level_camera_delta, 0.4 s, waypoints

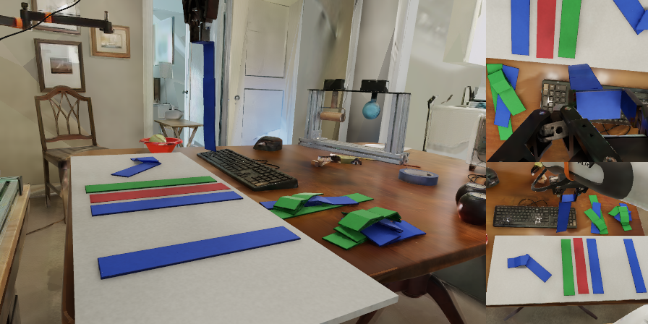R -106 -109 808, 1 100 2, -56 -1 83, 49. Camera 249, 1 22 98, 100 -5 0

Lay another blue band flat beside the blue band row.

R642504399499509502487
